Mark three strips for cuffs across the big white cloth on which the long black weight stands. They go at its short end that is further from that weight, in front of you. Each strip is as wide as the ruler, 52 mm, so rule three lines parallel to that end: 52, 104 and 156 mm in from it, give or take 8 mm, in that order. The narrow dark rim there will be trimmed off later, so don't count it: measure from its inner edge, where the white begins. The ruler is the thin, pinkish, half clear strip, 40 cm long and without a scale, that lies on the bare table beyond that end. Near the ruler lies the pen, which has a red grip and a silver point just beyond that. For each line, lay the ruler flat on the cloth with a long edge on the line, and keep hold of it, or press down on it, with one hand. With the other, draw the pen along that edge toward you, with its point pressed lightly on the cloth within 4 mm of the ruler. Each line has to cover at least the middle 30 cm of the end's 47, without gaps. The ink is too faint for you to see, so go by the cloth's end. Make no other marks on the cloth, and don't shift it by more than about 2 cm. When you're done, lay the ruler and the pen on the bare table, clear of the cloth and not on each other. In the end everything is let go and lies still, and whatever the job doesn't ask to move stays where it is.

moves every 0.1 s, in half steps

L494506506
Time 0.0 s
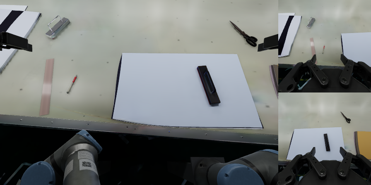C565 R602584324501586550600501497088 L406586325501587549600501498088

L483526523495502498500
L465556548487504498500
L453592573480506497500
L446624590477508499500
L450660602472508499500
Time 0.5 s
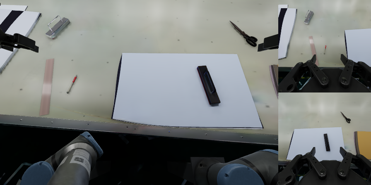C565 R602584324501586550600501497088 L397604338503592538600499494088

L461690605470510500500
L477714601467512502500
L494728587468514504500
L512734573469514505500
L526728552472512506500
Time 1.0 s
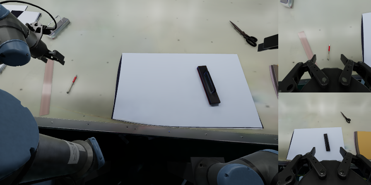C565 R602584324501586550600501497088 L394653359503599515599499485088

L531710533473512505500
L534682516476510506500
L528640505482508505500
L521588500488506504500
L511538499
